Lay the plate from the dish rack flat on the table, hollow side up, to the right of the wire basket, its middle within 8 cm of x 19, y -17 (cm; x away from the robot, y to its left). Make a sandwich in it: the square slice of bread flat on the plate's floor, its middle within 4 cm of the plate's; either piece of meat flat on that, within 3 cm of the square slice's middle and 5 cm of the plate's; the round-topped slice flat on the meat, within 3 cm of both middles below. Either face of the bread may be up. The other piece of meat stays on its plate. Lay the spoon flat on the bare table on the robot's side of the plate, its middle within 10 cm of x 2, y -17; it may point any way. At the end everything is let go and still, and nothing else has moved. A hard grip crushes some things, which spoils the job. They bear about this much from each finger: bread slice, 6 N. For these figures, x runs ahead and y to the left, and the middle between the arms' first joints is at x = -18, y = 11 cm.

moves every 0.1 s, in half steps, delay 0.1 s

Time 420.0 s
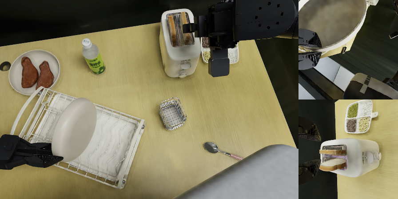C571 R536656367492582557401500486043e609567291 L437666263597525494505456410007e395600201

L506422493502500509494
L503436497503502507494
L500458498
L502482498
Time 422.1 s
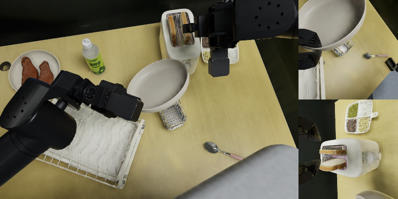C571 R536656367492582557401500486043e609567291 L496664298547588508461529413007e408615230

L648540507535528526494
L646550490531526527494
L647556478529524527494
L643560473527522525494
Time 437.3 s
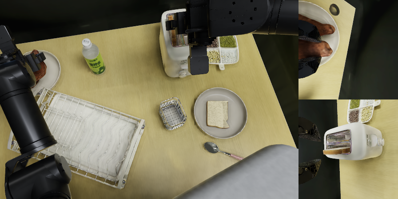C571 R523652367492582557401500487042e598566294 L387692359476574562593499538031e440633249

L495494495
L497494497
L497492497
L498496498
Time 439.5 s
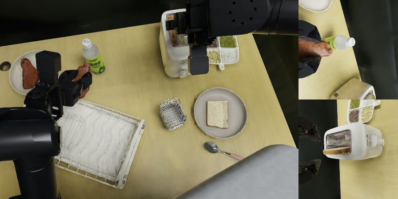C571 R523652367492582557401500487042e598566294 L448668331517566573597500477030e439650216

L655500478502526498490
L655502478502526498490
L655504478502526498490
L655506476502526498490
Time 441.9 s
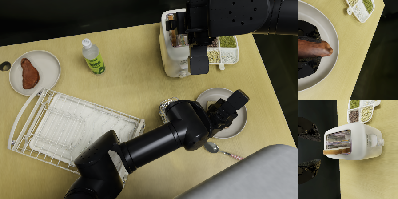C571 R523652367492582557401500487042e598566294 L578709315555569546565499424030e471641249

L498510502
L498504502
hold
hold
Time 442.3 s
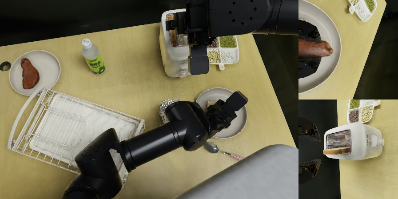C571 R523652367492582557401500487042e598566294 L578711315555570546565500424030e471640250

hold
L500500500500500500526
L500500500500500500526
L500500500500500500523
L500500500500500500510
L498492500
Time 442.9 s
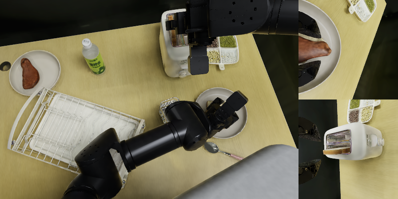C571 R523652367492582557401500487042e598566294 L578710315555569546565500424053e471640250

L497484497
L491460494
L485442493
L478418487
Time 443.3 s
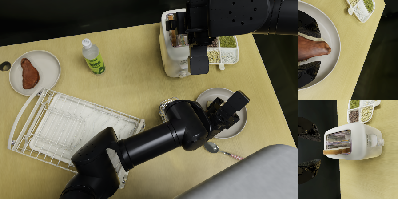C571 R523652367492582557401500487042e598566294 L577706313555570546565500424055e468639250

L470408479
L475428482
L484452490e474490508
L491480496e484490509
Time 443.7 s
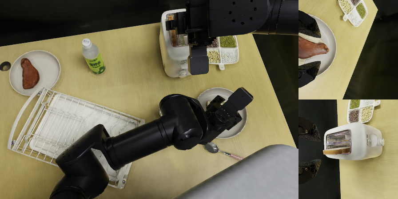C571 R523652367492582557401500487042e598566294 L572691309555570546565499424055e462638251

L496492501
hold
hold
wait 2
R498510508500498498484 L490492492
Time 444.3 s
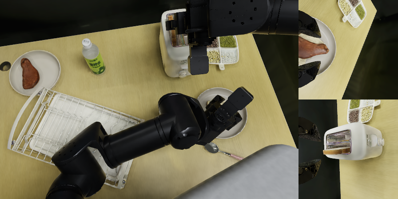C571 R523652367492582557401500487042e598566294 L572689309555569547565500424055e460637252

R495522515500498498484 L479482483
R490546526498498498487 L458460470
R488564536499498496495 L439444460
R491566541 L422440464502494498500
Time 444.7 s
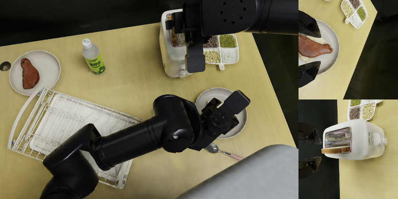C571 R521658371492582557401501486028e594569295 L565684304555570546565500424055e454638250

R492564537501498496500 L414442470503490497500
R497554532 L404454480503486497500
R498550526 L397462491502484498500
R499534520 L388474504502480498500
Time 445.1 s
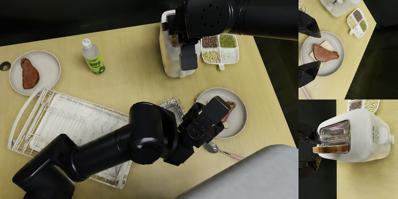C571 R519669378493582557401502485027e586575297 L548674298552569551570500429055e440638242

R499522512 L384478513505478497500
R499510506500500500482 L378484515505476497500e425492424
R500506502500500500482 L378486513503474497500e430488419
R500504500498498500486 L382486514503474497500
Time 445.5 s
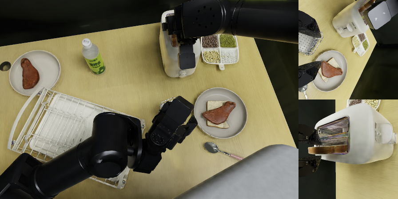C571 R519672381494582557401503485019e583578297 L525670300545566560580500440055e424635231

R498502498498498500495 L386486515502476498500
L418492510502484498500
Re506512499 L445494506502490500500
R500490500e508506500 L475498501
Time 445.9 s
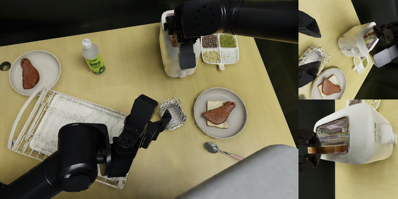C571 R519672381493582557401503484011e583578297 L505667303537565567588500452055e413630219

R500480500 L491498502
R500452502
R497426503
R496412507
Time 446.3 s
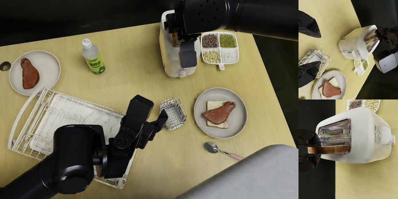C571 R519668380494583556401503484011e584576297 L504667303536565567588500453055e411629218

R497412505
R499434504
R499454504
R502478502
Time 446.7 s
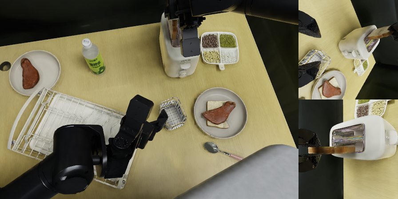C571 R518654380493582556401502484011e586569296 L503667303536565568588500453055e411629218

R502490502
R502494502
R502494502
R502496502
R502494502
R502496502
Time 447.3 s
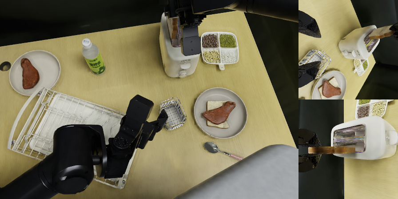C571 R518653380493582556401502484011e586569296 L503667303536565568588500453055e411629218

hold
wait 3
R513500487501502506500
R525500471501504515500
R553502438498506528500
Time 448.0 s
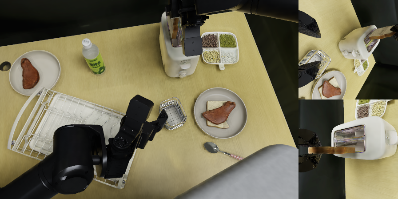C571 R520652379491582557401499486011e592569295 L503667303536565568588500453055e411629218

R571500412497506540500
R585502394498506547500
R583504387497506551500
R581516385495508548500
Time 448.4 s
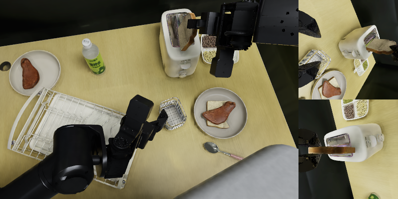C571 R535651363471576558405471491011e623573283 L503667303536565568588500453055e411629218

R584526390494508546500
R577542388494506544500
R579552395495508542500
R571566395493508539500
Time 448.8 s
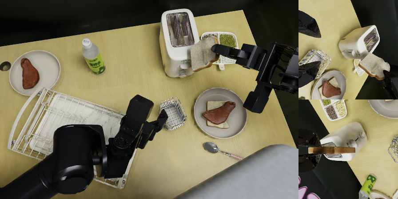C571 R551655343450563559420441495011e648583256 L503667303536565568588500453055e411629218

R568576398494510538500
R564588398494508536500
R564600398493508533500
R563604403493508529500
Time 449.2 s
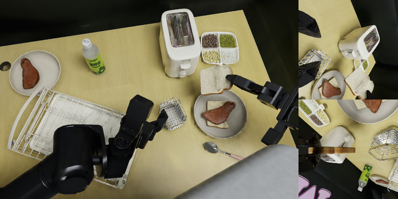C571 R563667324437547561439421499011e655587234 L503667303536565568588500453055e411629218

R558604405494506527500
R538604433492502517500
R519604459492500506500
R502576482
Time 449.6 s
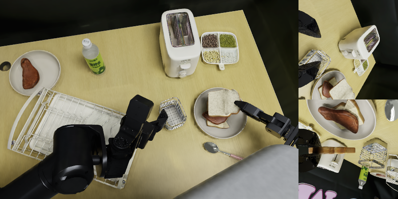C571 R573686311432538563453412503011e654589236 L503667303536565568588500453055e411629218

R498562481
R496538489
R496526491e484510535
R499514494e491504523
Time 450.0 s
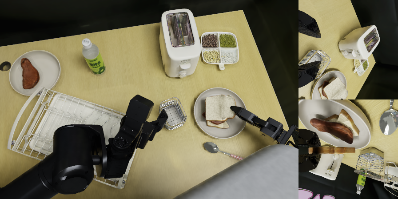C571 R574696309432538563454411504011e650593248 L503667303536565568588500453055e411629218

R499504496
hold
hold
hold
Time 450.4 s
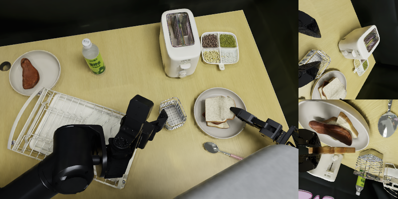C571 R574697309432539562453412504011e649593251 L503667303536565568588500453055e411629218

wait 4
R498500500500500500515
R498500502500500500515
R500500500500500500512
R500500500500500500505
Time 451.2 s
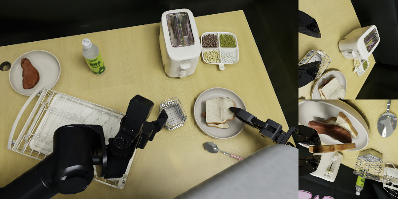C571 R573697308432539562454412504022e649593251 L503667303536565568588500453055e411629218

R504504501500500498500
R510508500499500494500
R523518497499500485500
R535522498499502479500
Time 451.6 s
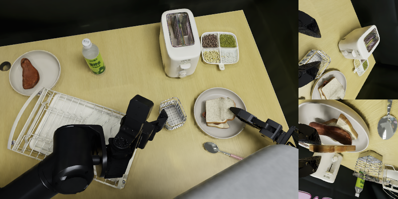C571 R575698308433541562451413504025e650593250 L503667303536565568588500453055e411629218

R542524497497502477500
R541524499497500475500
R539482499500500484500
R535438498500502492500
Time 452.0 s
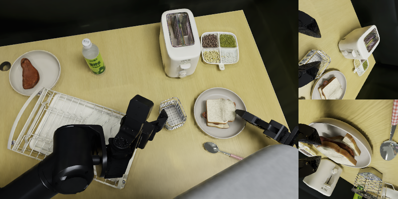C571 R582702307440553560437423505025e652591243 L503667303536565568588500453055e411629218

R539410511503506497500
R534394522506504499500
R527418518506502501500
R520448511
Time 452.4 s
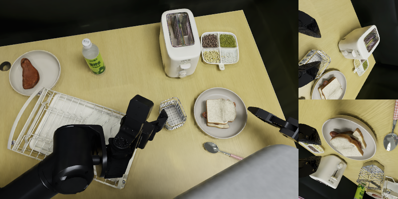C571 R588687307442554561435424506025e656588217 L503667303536565568588500453055e411629218

R508480502
R506492501
hold
hold
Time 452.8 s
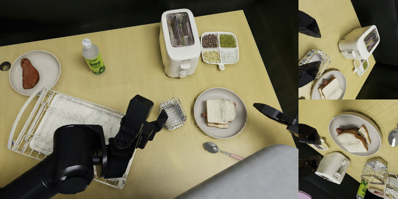C571 R589682307442553561436424505025e655587212 L503667303536565568588500453055e411629218

hold
hold
hold
hold
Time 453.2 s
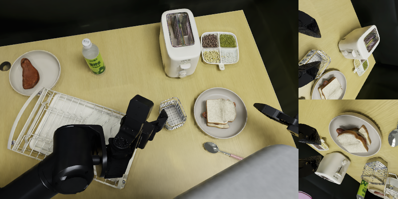C571 R590682307442553561436424505025e655586212 L503667303536565568588500453055e411629218

hold
hold
hold
hold
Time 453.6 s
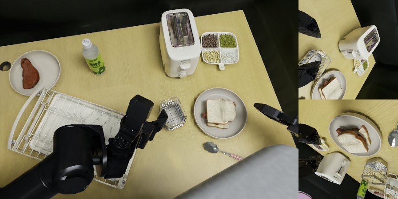C571 R590682307442553561436424505025e655586212 L503667303536565568588500453055e411629218

hold
hold
hold
hold
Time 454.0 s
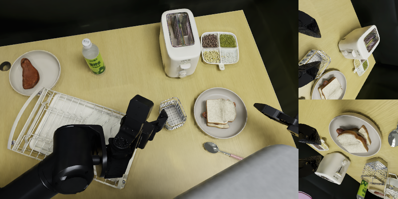C571 R590682307442554561436424505025e655586212 L503667303536565568588500453055e411629218

done
